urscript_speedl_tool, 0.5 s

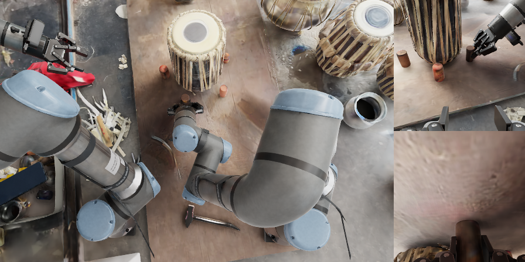R -58 955 373, -4 74 67, -100 0 -6, 32. L -404 776 456, 81 57 -10, -13 0 -99, 56. Camera 989, -1 97 26, 100 1 0

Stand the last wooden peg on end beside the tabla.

speedl(in_tool([-0.003, -0.001, 0.000, 0.00, 0.00, 0.01]), a=5) # right
rq_move(108) # right
speedl(in_tool([0.000, 0.000, 0.000, 0.00, 0.00, 0.00]), a=5) # left
rq_move(89) # left
